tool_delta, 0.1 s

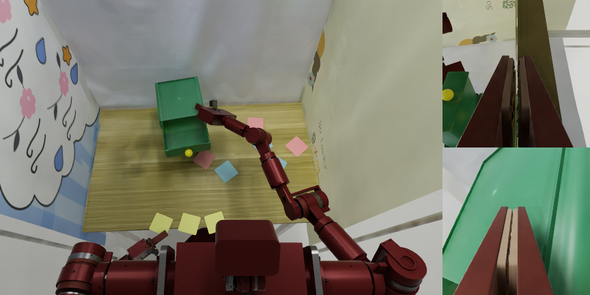R -76 1080 640, -72 34 61, 62 70 35, 0. L -216 1312 175, 81 0 59, 0 100 0, 1. Camera 1313, 1 92 40, 100 -1 0

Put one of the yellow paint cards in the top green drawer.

L500500500500500500499
